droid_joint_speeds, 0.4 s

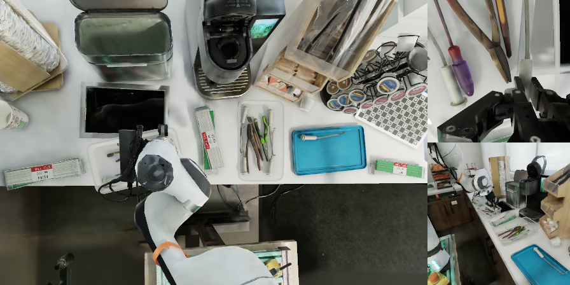R joints 15 6 10 -137 -20 154 134, 498 229 65, 23 -3 -97, 97 -3 23, 14. Camera 447 205 891, 6 -16 -98, -2 -99 16

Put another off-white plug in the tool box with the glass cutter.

[0.00, 0.06, -0.02, 0.01, -0.03, 0.05, 0.00, 1.00]
